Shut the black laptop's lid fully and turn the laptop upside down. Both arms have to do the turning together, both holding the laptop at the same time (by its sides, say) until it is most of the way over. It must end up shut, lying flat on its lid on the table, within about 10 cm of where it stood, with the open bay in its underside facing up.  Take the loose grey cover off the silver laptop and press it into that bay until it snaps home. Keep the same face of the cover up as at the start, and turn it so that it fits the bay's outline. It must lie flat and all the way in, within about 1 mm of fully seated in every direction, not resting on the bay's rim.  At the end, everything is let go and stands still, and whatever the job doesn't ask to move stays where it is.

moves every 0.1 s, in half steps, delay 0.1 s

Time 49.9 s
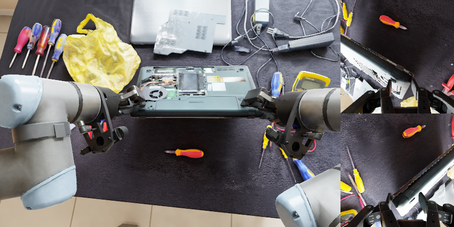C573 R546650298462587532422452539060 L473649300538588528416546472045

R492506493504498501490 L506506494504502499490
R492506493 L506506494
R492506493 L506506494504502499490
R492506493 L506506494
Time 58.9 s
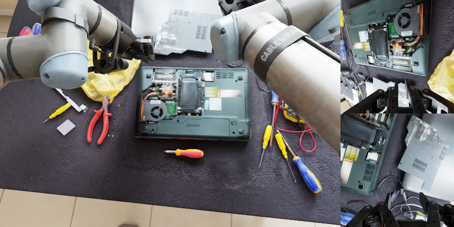C573 R541650360489598517478481596062 L481654340546588508411545510015

R488572651468566490494 L528566599481522507489
R490584639472562489490 L526574592483520507491
R493578609478550491500 L521566572486516506493
R495566582482538492500 L516556555490512505494
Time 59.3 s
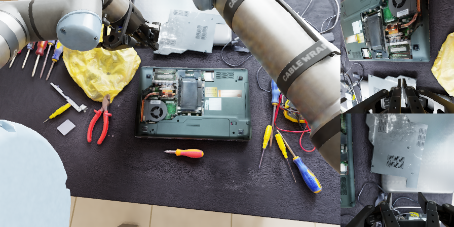C573 R539657379497600506505494600058 L484660352544590497411543514004

R498546552487524496500 L512540535492508504500
R501530530492514498500 L507526519495504503500
R502518515496508499500 L503516509
R502512507 L503508503
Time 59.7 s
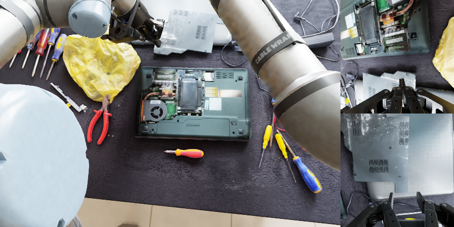C573 R538662387499600501517500598052 L486665357542591493411542516001

R501508503 L502506501
R502506501 L502504501
R501506498
R501504498
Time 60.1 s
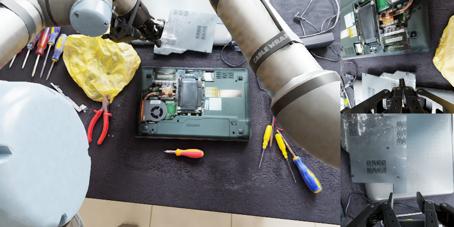C573 R538663388499600500519500598052 L486666358542591492411542516001

hold
hold
hold
hold
hold
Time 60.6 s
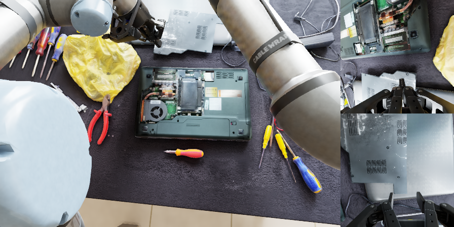C573 R538664387499600500519500598052 L486666358541591492411542516001

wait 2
R499496502
R500498500 L499504497
R500500500503500499500 L499508496
R499504497504500499500 L499518491
R499508496507500498500 L497526489
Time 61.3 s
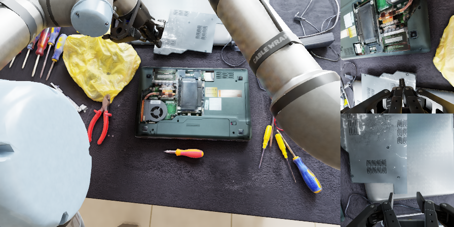C573 R538664387499600500519500598052 L486667358541591492411542516001

R498510493509500499500 L497530491
R498512493511500499500 L496534492
R499512491511500499500 L497532495
R499512491511500499500 L499530497
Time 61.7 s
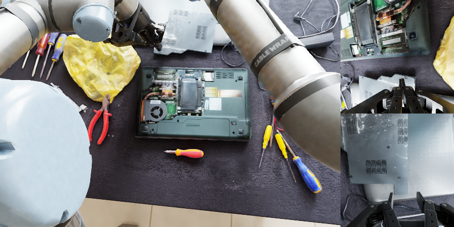C573 R538665387500600503519497598052 L486670356541591492411542516001

R500510494509500499500 L499524497
R499508496506500500500 L498518499
R501506496 L498514499
R501504498 L498508499
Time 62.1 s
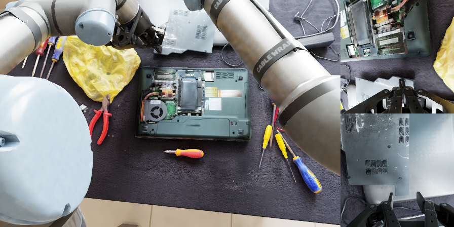C573 R538666386500600507518493598052 L486672356541591492411542516001

L498506499
L498504499
L498504499
hold
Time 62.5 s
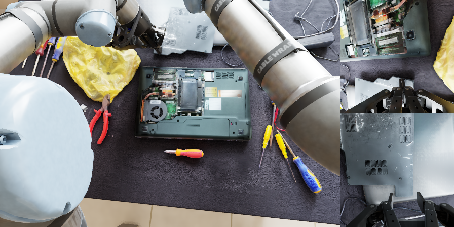C573 R538667386500600508518492598052 L486673356541591492411542516001

hold
hold
hold
hold
